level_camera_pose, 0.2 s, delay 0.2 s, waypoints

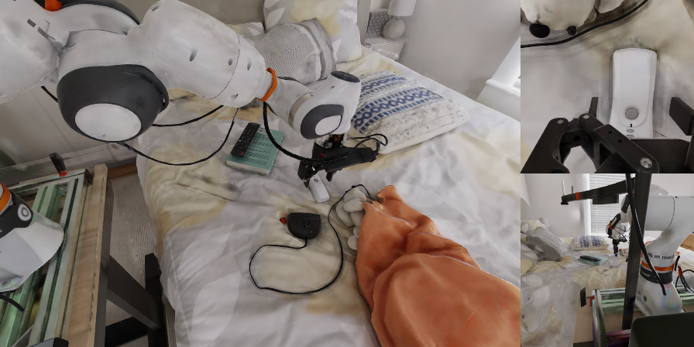R 182 571 531, -2 100 -1, -94 -3 -33, 80. Camera 590, 0 71 71, 100 1 0
R546643383498600499406497467080

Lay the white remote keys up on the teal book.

R546646382500600498405499468080
